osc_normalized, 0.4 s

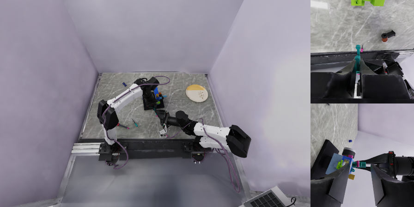R 190 -12 181, 30 93 -23, -7 27 96, 46. L 235 5 181, 7 -27 -96, 22 -94 28, 7. Camera -196 22 937, 53 -3 -85, -2 -100 2

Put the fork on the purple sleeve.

[0.003, -0.003, 0.004, 0.000, 0.000, 0.000, -0.07, 0.000, 0.000, 0.000, 0.000, 0.000, 0.000, 1.00]
